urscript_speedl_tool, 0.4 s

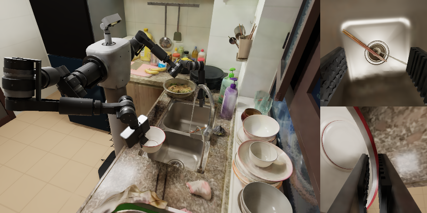R -95 688 676, 14 98 16, -62 21 -76, 8. L 307 782 1176, 9 96 -27, -42 -21 -88, 56. Camera 842, 0 56 83, 100 0 0

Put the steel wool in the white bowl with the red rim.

speedl(in_tool([-0.012, -0.260, 0.050, -0.01, -0.12, -0.53]), a=5) # right
rq_move(255) # right
speedl(in_tool([0.046, 0.026, -0.085, -0.26, 0.35, 1.15]), a=5) # left
rq_move(32) # left
